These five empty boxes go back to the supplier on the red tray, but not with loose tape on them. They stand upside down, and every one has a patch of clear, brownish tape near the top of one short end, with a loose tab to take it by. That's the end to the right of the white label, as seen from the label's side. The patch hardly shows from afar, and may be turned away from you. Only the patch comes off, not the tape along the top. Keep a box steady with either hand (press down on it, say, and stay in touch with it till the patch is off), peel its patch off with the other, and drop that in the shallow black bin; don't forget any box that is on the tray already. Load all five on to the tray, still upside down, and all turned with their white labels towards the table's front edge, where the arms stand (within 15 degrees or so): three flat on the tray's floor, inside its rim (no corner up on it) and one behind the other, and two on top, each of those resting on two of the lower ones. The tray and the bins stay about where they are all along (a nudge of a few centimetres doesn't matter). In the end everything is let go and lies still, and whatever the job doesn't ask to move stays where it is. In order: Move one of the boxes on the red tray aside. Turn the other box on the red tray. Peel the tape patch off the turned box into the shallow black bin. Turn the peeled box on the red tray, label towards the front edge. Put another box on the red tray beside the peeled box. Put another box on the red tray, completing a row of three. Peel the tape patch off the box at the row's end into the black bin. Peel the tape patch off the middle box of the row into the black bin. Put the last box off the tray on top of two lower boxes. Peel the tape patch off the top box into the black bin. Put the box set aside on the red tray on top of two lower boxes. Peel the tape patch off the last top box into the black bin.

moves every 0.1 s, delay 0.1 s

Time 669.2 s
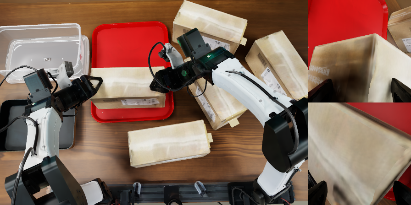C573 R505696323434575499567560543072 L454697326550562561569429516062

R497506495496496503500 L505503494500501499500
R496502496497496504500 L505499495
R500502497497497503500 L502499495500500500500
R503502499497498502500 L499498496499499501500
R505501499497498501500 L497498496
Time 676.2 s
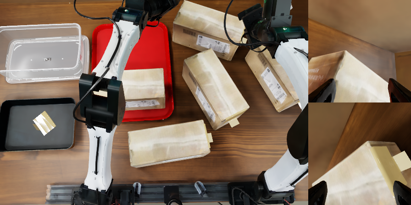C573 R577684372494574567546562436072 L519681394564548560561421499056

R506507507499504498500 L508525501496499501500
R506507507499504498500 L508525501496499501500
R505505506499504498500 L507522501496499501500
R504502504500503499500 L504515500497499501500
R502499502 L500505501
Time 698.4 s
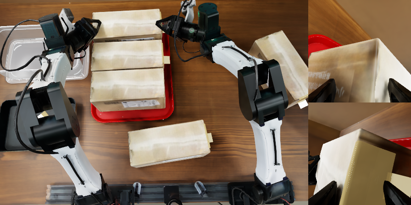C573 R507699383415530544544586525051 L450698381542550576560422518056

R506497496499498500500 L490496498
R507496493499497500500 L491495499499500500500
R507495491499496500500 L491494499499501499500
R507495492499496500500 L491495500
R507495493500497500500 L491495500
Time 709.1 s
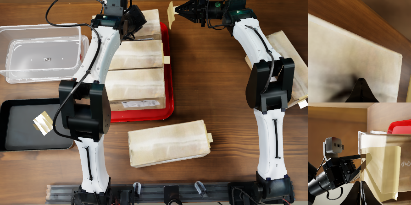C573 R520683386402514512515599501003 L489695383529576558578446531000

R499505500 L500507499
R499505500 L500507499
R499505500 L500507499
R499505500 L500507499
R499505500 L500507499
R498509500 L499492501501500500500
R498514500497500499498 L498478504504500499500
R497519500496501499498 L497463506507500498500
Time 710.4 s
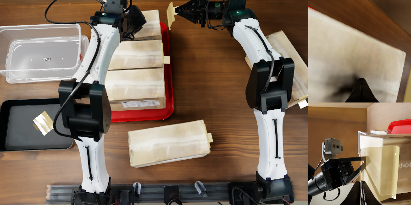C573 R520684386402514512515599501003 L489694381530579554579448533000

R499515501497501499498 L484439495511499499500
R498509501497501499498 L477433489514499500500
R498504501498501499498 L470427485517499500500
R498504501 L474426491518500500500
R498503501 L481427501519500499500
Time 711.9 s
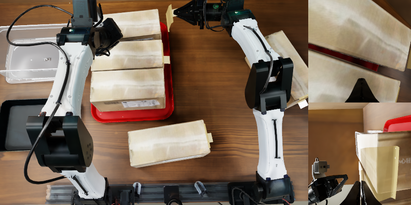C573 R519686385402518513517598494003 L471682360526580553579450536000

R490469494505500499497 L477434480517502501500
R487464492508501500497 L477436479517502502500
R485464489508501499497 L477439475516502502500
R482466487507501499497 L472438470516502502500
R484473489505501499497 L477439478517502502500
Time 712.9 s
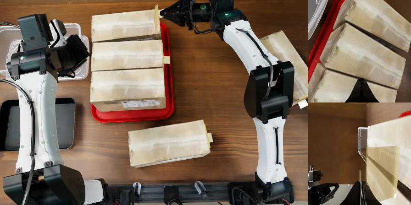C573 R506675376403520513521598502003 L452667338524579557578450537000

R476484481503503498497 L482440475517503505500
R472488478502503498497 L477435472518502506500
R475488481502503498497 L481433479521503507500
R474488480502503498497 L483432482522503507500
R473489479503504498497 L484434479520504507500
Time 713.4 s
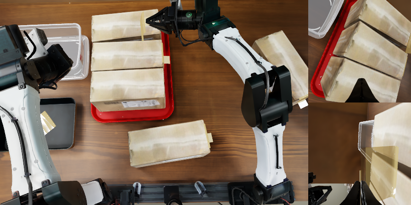C573 R496674368403522514523597506003 L444661329523578558578449537000

R469489476504504498497 L482436476519503508500
R475489480503504499497 L487439482520503509500
R474489480503504499497 L491442484520503509500
R474490480503504498497 L492445484518503508500
R471490478503505498497 L490446483517503508500
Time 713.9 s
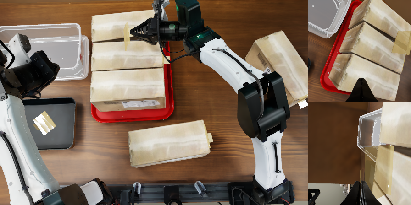C573 R484674359404524515526596509003 L437656322523577560578448536000

R476488482503504499497 L492447487518503509500
R476488481504504499497 L495450491518503509500
R475489481504505499497 L497454491516503509500
R472490478504505498497 L496454491516502508500
R476489481503504499497 L496454492516502509500
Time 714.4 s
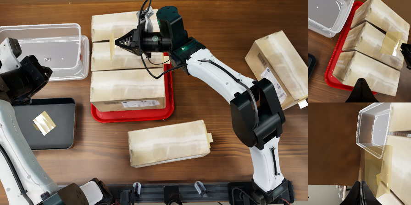C573 R472674350405527517530595512003 L434653318524576561578448534000

R475489482503504499497 L498457494515501508500
R474491484503505499497 L499459496515502508500
R470491484504505499497 L499461496514501508500
R474490486503504499497 L499462496514501508500
R472491485503504499497 L500462496514501508500
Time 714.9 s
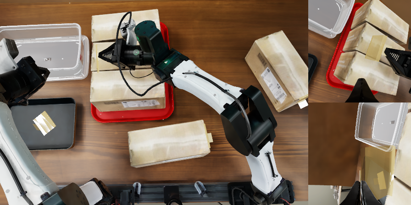C573 R459676339406531517533593515003 L433652318524575561579448533000

R471492486504505499497 L500462496514501508500
R467496484504506498497 L500462496514501508500
R472500487502505498497 L500462496514501508500
R472506488502505499497 L500462496514501508500
R471514489502505499497 L501464497513501508500
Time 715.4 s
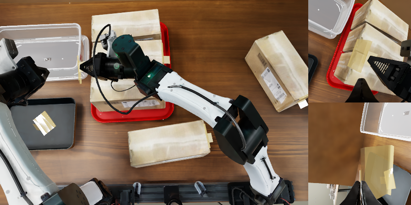C573 R448673329407531519535592520003 L433651317523574563579448532000

R467518488503506499497 L502472497510501506500
R472514490502505499497 L501485498505500503500
R472514488502504499497 L499497500
R472513489502505498497 L498502501
R470518487502505497497 L498502501
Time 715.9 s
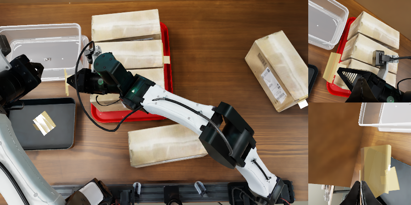C573 R437678322408533521537590522004 L434642316519569570583450526000

R474518487501504497497 L499502501
R473520486502504498497 L499503501
R471521487502505498497 L499504501
R468522486503505499497 L499505501498500499500
R477517490502504499497 L500506500
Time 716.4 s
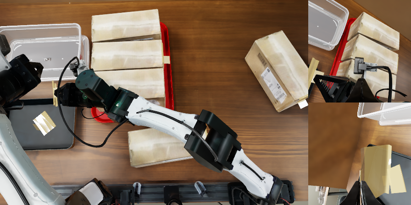C573 R426684314409535523540588525004 L433642317519568570583450526000

R479521490502504499497 L500507500
R477523492503505500497 L500507500497500499500
R475528492504505500497 L500508500497500498500
R475534488503504499497 L500509500497500498500
R478533488503504498497 L501509499497500498500
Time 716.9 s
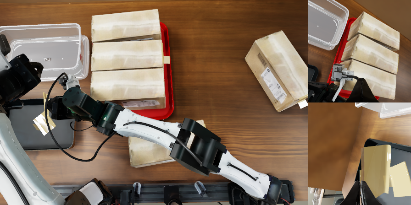C573 R416693307410535525542587527004 L433643317519569570583450526000

R482526493503504499497 L501509499496500498500
R485518497503504500497 L501510499496500498500
R488514499503503500497 L501510499496500498500
R491510500502503500497 L501509498497500499500
R492511500502503500497 L501509498496500498500
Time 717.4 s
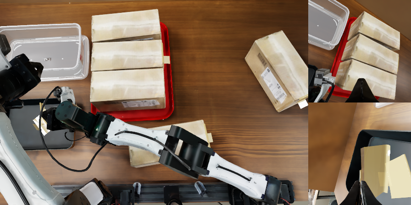C573 R411702303411537527544586528004 L433643317519569570583450526000

R492512499502502500497 L501510498496500498500
R492514498 L501510499496500499500
R493515497 L501508499
R493514497502502499497 L501508499
R492513497502502499497 L501508499
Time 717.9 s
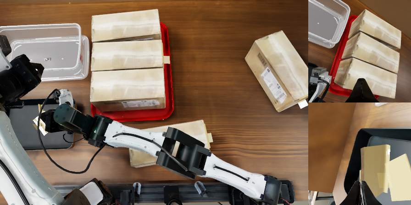C573 R409704302411536528544585528004 L433644317520570569582450527000

R493511498502502499497 L501506499
R495510499502502499540 L501505499
R497509500502502499540 L501505499
R498509501502502499527 L501505499
R498509501501502499505 L500503499
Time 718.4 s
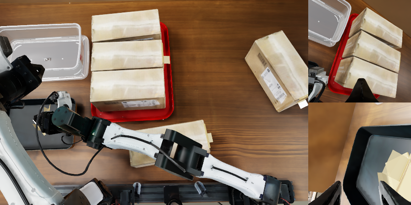C573 R407705301411536528544585529043 L433646317520571568582450528000

R498509500
R498508500
R499505500
hold
hold
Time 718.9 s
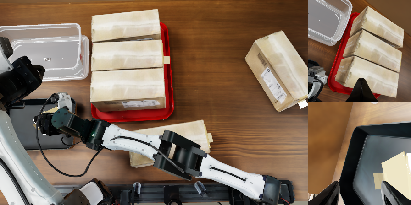C573 R407708301412537530545584529046 L433646316520571567582450529000

hold
hold
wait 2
R507487502500499502500 L504500506499500499500
R514473505499499503500 L508501511498501499500
R518468505498498503500 L509501514
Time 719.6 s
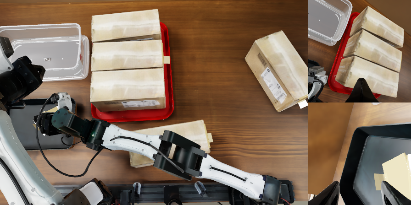C573 R407709301412537530546584529046 L434646317520572567582450528000

R520445506498498506488 L511498517
R522428509498499509488 L513492518500499499500
R525423509498499509494 L517488518
R519439506498499508500 L510488515
R522449504497499506500 L511490515
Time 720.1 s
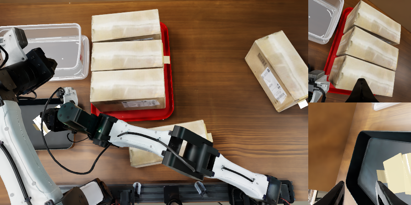C573 R414697302412536529544585528035 L440647322523573564582450527000

R527458503495499504500 L513491516500498499500
R531458504494499504500 L518492517
R538456508495499506500 L518496517499498498500
R544458509495499507500 L518501517499498498500
R547465509496498508500 L517504517498498498500
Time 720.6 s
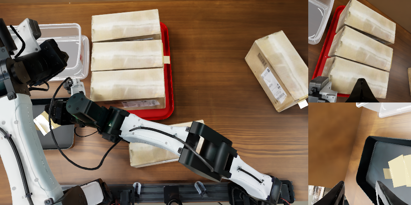C573 R424687304411535528543587526035 L448647326525574563583450526000

R548472508495498507500 L518507516497498498500
R548477506495498506500 L518509515497497498500
R548478505495497505500 L518510515497497498500
R535479502496497505500 L512510510497497498500
R535479503496497506500 L512513511497497498500
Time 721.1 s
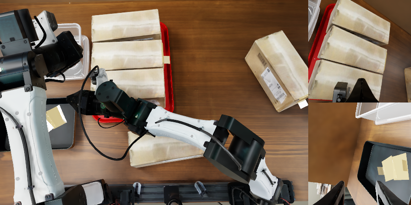C573 R441682309410533528539589522035 L456648331526574562582449526000

R540481503496497506500 L514514512497498498500
R547484505495497506500 L518515513497498498500
R536482504496498506500 L512513510497498499500
R536482503496497506500 L512514510496498499500
R539484502496497505500 L513515511497498499500
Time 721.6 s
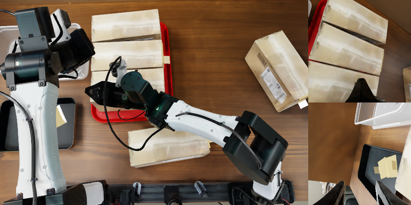C573 R455680314409530527536591520035 L461652335527575561582449526000

R546485504495497505500 L517518513497498499500
R536483503496497506500 L512516509497498498500
R535483503497497506500 L511516509497498499500
R538486502496496506500 L512517510497498499500
R545487505496496505500 L517519512497499499500
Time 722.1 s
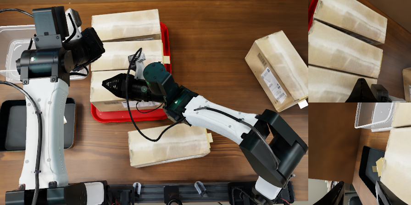C573 R468678318408528526533593517035 L467656338528575560582449526000

R535486502497497505500 L512517509497498499500
R534486501497496506500 L511518508497498499500
R536488501496495506500 L512518509497498499500
R543490504496496505500 L515521510497499499500
R534489502497497505500 L511518508497498499500
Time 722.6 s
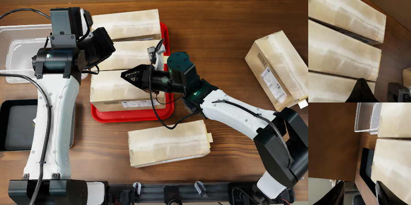C573 R482677325407526525530594513035 L472661341529575559582448525000

R531494500496496504500 L510519507497498499500
R532501501495495504500 L511518508497498499500
R538507506494495504500 L514522509497499499500
R532507504495496503500 L511520508497498499500
R529505505496495504500 L511521507497498499500
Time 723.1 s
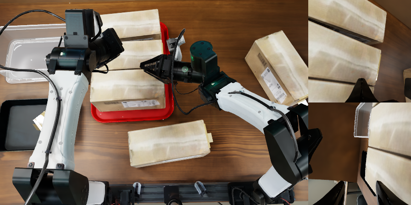C573 R495677332406524525527596509035 L477667344530575559582448525000

R529505508497495504500 L512521508497498499500
R534506515497495504500 L514524508497499499500
R526503510498495504500 L510520506497499500500
R523502511499495504500 L510519506497498500500
R524503512499494504500 L511517507
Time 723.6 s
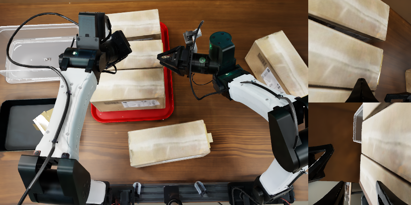C573 R506681340405522524524597505035 L481673346531576558581448525000

R530506518498495504500 L513520508498499499500
R529516518498496504500 L513524508497499499500
R523523514498495505500 L513524508497499499500
R518528511499495505500 L513523507497499499500
R516531508498495505500 L513523507
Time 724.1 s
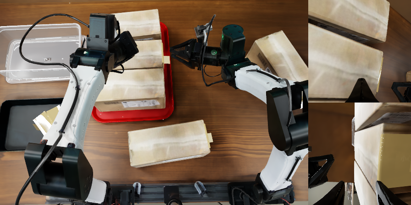C573 R516689349405519523520598503035 L485679349532575558581447524000

R515531508497496504500 L512522508498498499500
R514529507497496504500 L512522507
R510517503498496504500 L508518504497498499500
R507514500498497504500 L507515504
R505511499498497503500 L506512505499499499500
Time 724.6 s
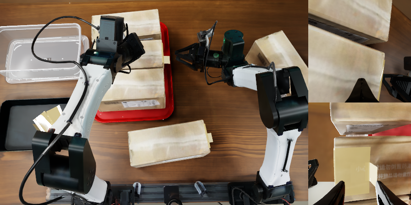C573 R521703354404517521518598501035 L489684352533575557581446524000

R505514499497497503500 L507512505
R506509498497498503500 L506512502
R501502497497498502500 L505513501
R497497497498498502500 L504513501
R494495497498498502500 L503514501
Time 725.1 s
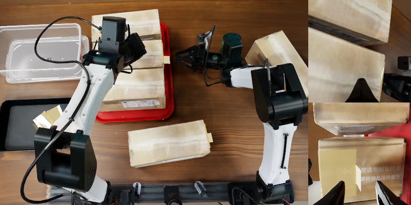C573 R521708355403516520517599500035 L490686353533574558580445523000

R493497496498498502500 L503514501
R492498495498498502500 L503513501
R491499495498499501500 L503514501
R491499496 L503515501
R492499497 L503516500
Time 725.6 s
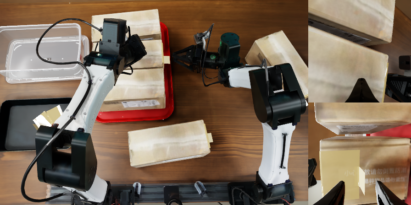C573 R518707355403515519516599501035 L490688353533574558580445523000

R495499498 L503514500497499500500
R498499498 L503510500
L503508501
R499499498 L503507501
R499499498 L503507501
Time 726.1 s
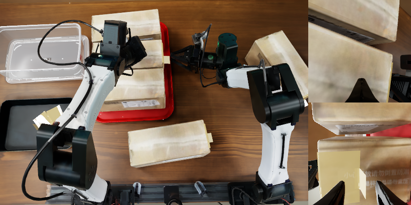C573 R517707355403516520516599500035 L490690353533575558580446524000

R499499498 L503507501
R499499498 L502505501
R499500497 L501502501
R500500497
R500500498
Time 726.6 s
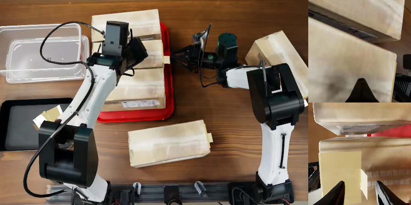C573 R517707355403515520515599500035 L491692353533576556580446526000

R500501498
R500501498
R500501498
R500500498
R500501498
R500501498
R500500498
R495503497 L501503501
R491505497 L501508502
R487506497 L499514498498499500500
R487507499 L497521492494499502500
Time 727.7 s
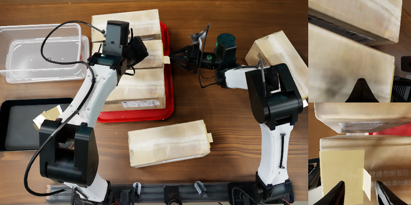C573 R515706354403514518515599501035 L491692354533575558580445525000

R491505502498502500490 L497519491494499502500
R496503505499503500490 L497514492496499501500
R499501506499503499470 L498511492496500501500
R500502506500503499475 L498510492496500501500
R500501506500503499494 L498510492497500501500
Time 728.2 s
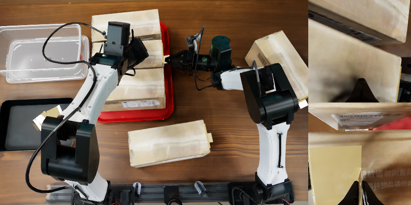C573 R512708352402514516514599499005 L491695354532576557580446526000

R500501506 L498510492497500501500
R500501506 L498510492497500501500
R500500506 L498510492497500501500
R508491501499502499497 L498510492496500501500
R516481498497501499497 L498509493496500501500
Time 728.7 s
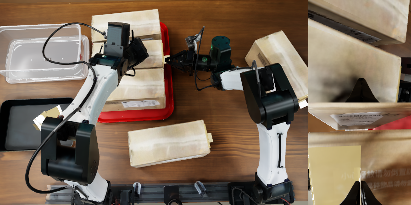C573 R512708352402514516514599499004 L491695354532575557580446526000

R520468499498501500497 L498508494497500501500
R522457501502501501497 L498508494497500501500
R519455501503500502497 L498508494497500500500
R518455502503500503497 L498508495497500500500
R519460503503500503497 L498508496497500501500
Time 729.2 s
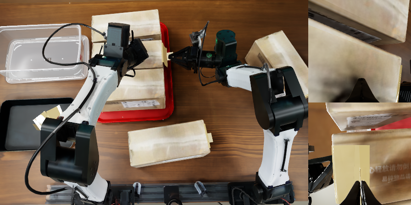C573 R515701352403517517517599495003 L491695353532575557580446526000

R515460500504499503497 L498508497497500501500
R511458499506498503497 L498508497497500501500
R510459499507497503497 L498508497497500501500
R510462500506497503497 L498508497497500501500
R510464500507498502497 L498508497497500501500
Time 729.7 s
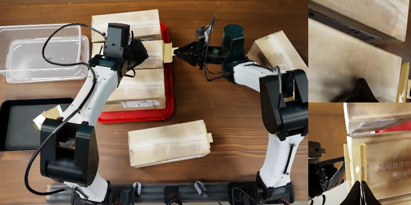C573 R519695353403517519516598492003 L491694353532575557580446526000

R510465500507498502497 L498508497497500501500
R509464501509498502497 L498508497
R509463501509498502498 L498508497
R509466500509497502497 L498508497497500501500
R508468500509497503497 L498508497497500501500
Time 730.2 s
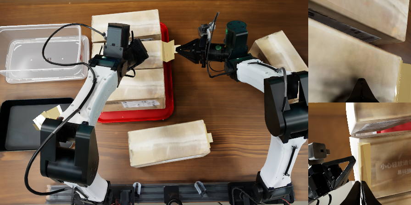C573 R520692354404518519517598490003 L491694353532575557580446526000

R507470499509497503497 L498508497497500501500
R506472498508497503498 L498508497497500501500
R506472499509498502497 L498508497
R506472499509498502498 L498508497497500501500
R505475499508498502497 L498508497497500501500
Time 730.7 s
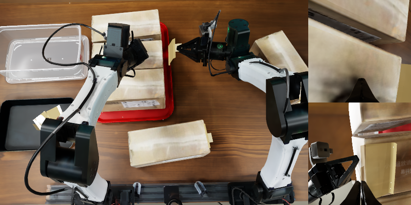C573 R521690354403517519516598493003 L491694353532575557580446526000

R502485499505498502498 L498508497497500501500
R501496499 L498508497497500501500
R500502499 L498508497
R500503500 L498508497497500501500
R500503500 L498508497
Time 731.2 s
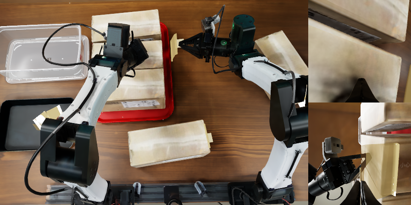C573 R522684354403514518514599500003 L491694353532575557580446526000

R500503500 L498508497497500501500
R501504500 L498508497497500501500
R501504500 L498508497
R500504500 L498508497497500501500
R500504500 L498508497
R500504500 L498508497
R500508499497501499498 L499493501500500500500
R499512498497501499498 L499478504504500499500
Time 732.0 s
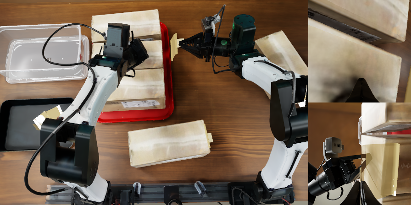C573 R522683354403514518514599500003 L491694353532575557580446526000

R498515497496501498498 L499465509507500498500
R498516498496501498498 L499459510507500498500
R498515498496501499498 L499452512509500498500
R498499496498501498498 L498447515511500497500
R498485493499502497498 L497441518514501496500
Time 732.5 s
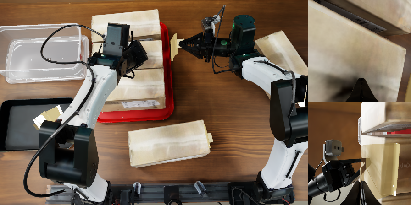C573 R522684354403514518514599500003 L491694350532580551581449529000

R498477493501502497498 L497439521516501496500
R497467483506501497498 L496434522518501496500
R496469472506501497498 L494431521519502496500
R496476465504500496497 L493429520519502495500
R490485460504500496497 L492428520520503495500
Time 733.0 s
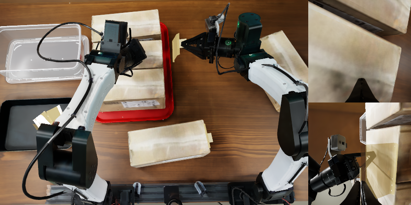C573 R523675348403517520517599498003 L489691349532580551581449529000

R486491459505500496497 L491428519520503495500
R484494457505501496497 L491429518520503496500
R488497471505501497497 L493434517519503496500
R485498474504502497497 L493434517519503496500
R480502472503502496497 L492434516519503496500
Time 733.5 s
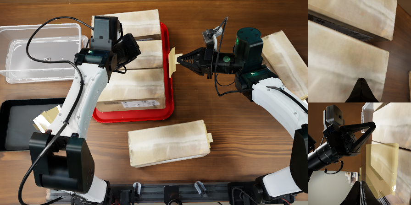C573 R519670332404519519520598504003 L486684350534576555581446525000

R474503465502502495497 L491431516519503496500
R481501475502502497497 L493433515519503497500
R479502480502504497497 L493432515519503497500
R474507480501504496497 L492431514519503497500
R467508475500504496497 L490429514520503496500
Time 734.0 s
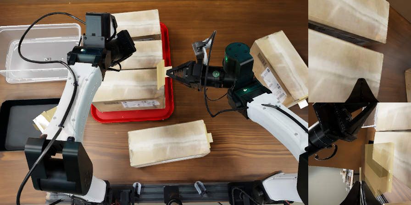C573 R510669321404521519523597510004 L484679351536574557580445522000

R477506483500504497497 L492432513519503497500
R476505489500505497497 L492433512519503497500
R471505491501505496497 L492433512519504497500
R462505488501504496497 L490431512520504497500
R469504494501505497497 L492433511519503497500
